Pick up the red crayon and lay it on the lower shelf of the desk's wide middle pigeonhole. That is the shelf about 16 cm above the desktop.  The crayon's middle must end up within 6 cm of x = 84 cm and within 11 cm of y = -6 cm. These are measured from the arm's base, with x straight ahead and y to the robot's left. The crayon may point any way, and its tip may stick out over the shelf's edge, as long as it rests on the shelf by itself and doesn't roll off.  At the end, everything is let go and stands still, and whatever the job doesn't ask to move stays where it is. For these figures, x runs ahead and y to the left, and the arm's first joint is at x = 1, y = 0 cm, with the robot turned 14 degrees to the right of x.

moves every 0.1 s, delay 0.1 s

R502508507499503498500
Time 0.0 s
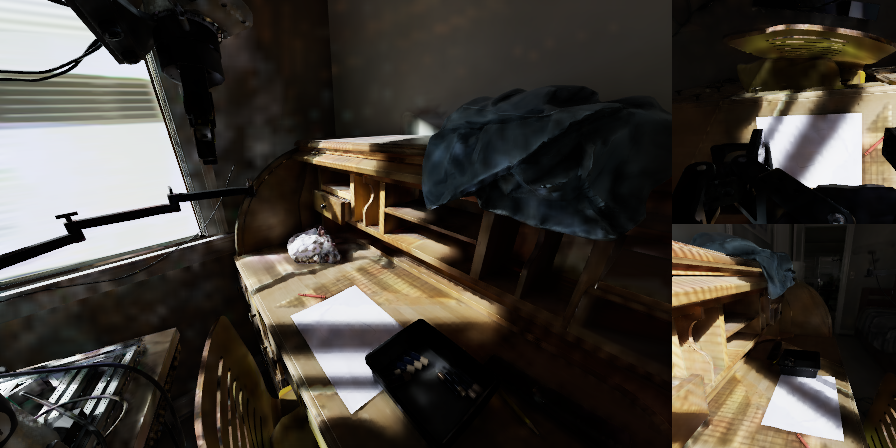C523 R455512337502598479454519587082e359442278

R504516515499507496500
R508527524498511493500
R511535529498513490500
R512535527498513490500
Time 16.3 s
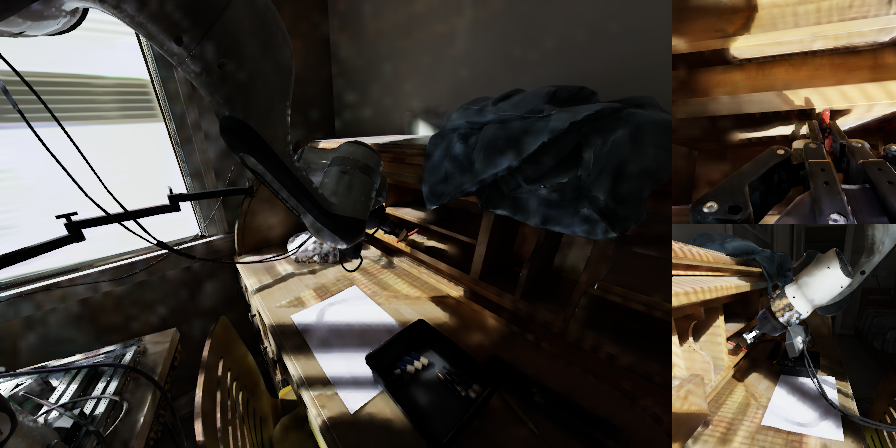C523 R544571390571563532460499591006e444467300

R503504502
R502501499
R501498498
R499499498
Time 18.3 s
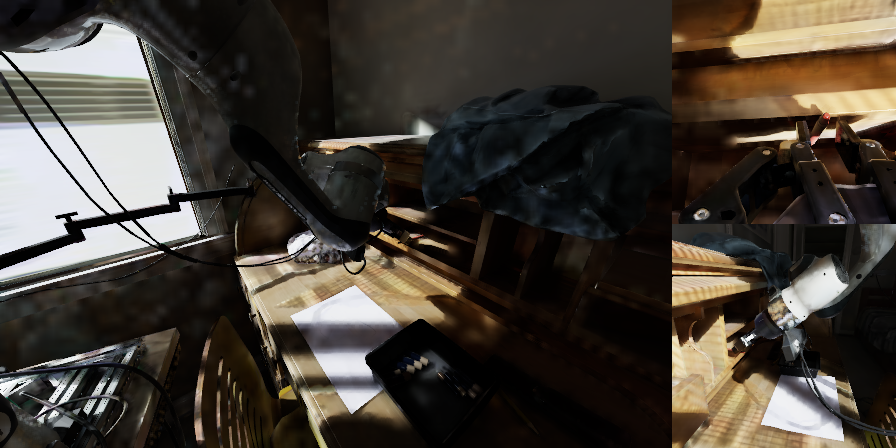C523 R545573391571563532459500591021e445469301

hold
hold
R495496497499500501500
R491493496499500502500
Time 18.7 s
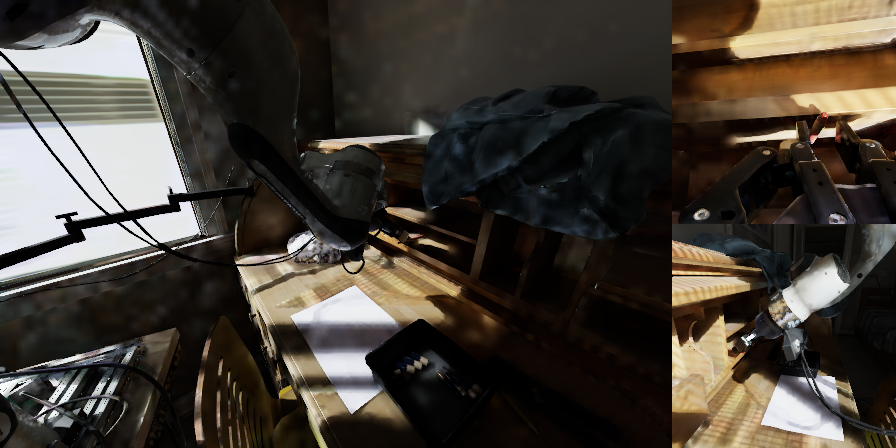C523 R544572391571563532459500591021e444468301

R480482490498500504516
R470473485497500506516
R464462480495500507538
R461455477494500508529
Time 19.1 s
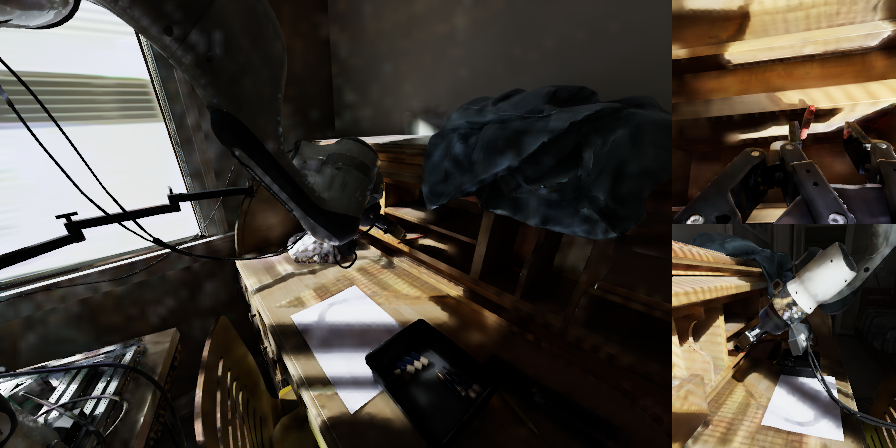C523 R539568390568566532459498591037e440463300

R466455477494500507540
R470459478494500505533
R479475482495499503524
R487489487495499502515
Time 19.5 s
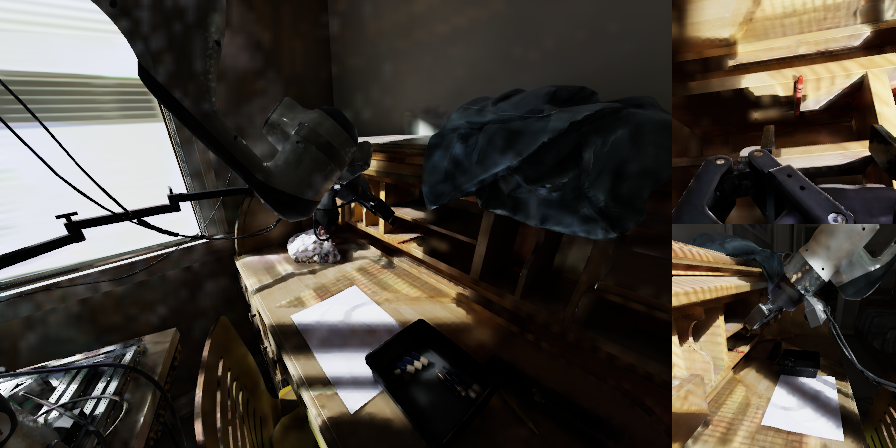C523 R530553386563571529460498592076e428452297

R493500492496499502506
R497504496497499502500
R500505498
R501504499
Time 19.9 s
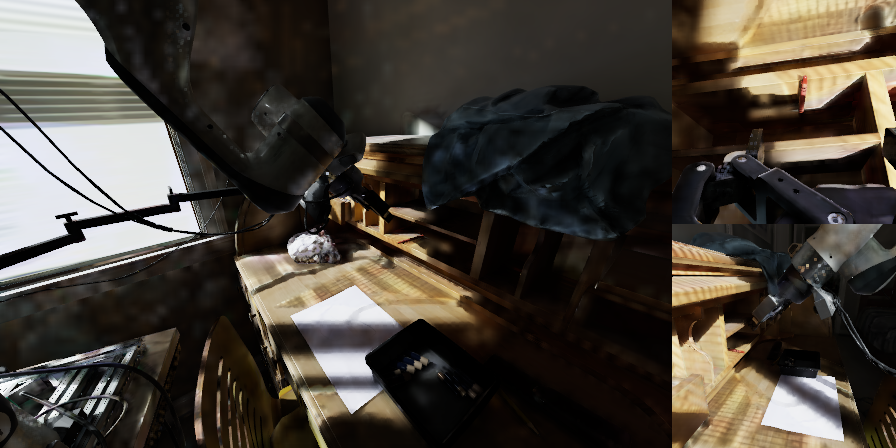C523 R528552384563573528460499592083e424450296

R502502500
R502502501
R502502501
R502502501
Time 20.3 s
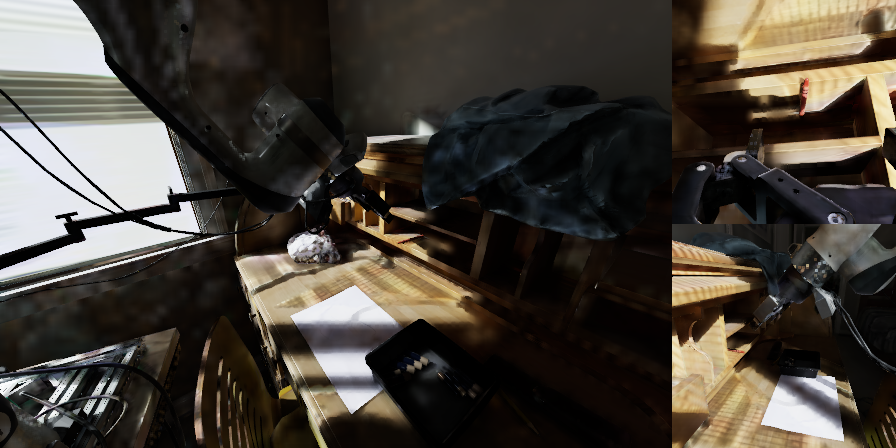C523 R527553383562573528459500591083e424450296

R502503501
R502502501
R502501501
R502500501
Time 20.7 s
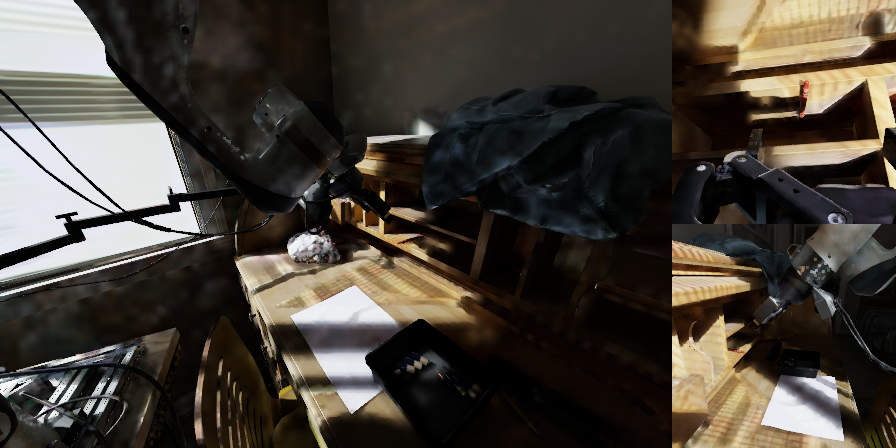C523 R527553383562574528459500591083e424450296

R503499501
R502499501
R502499502
R502499502
R502499501
hold
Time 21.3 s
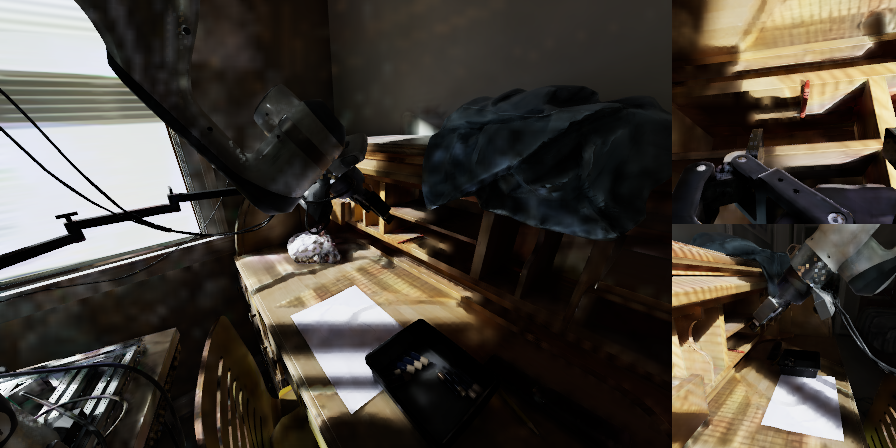C523 R528553383562574527459500591083e424450296

hold
hold
hold
hold
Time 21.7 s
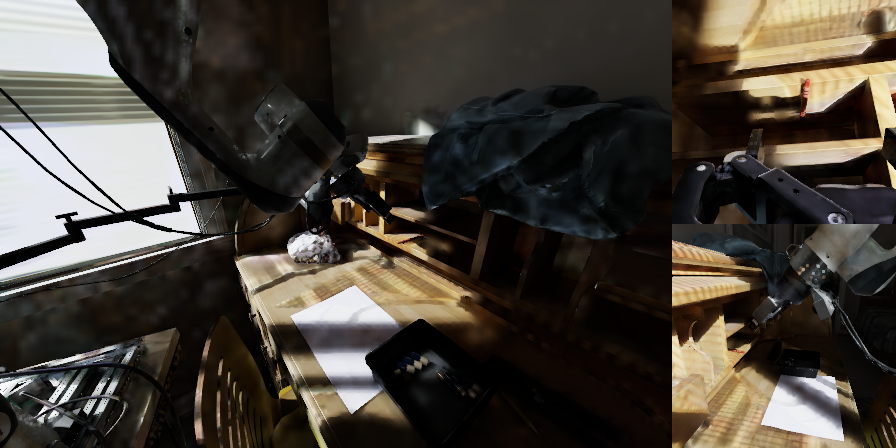C523 R528553383562574527459500591083e424450296

hold
hold
hold
hold
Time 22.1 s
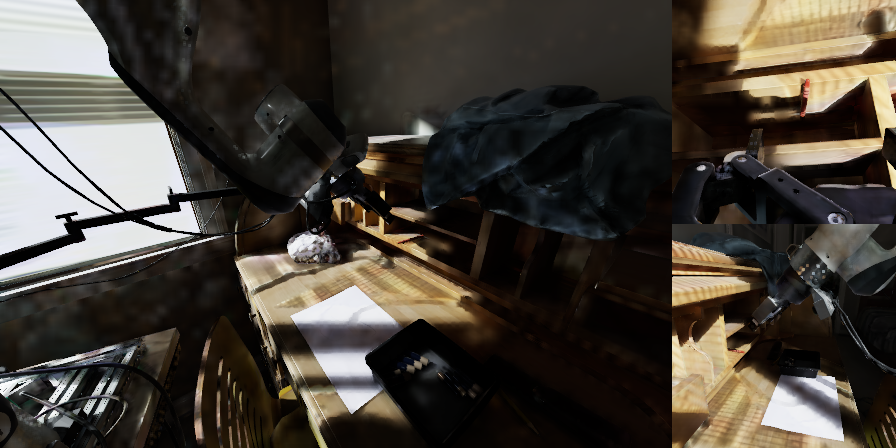C523 R528553383562574527459500591083e424450296

done
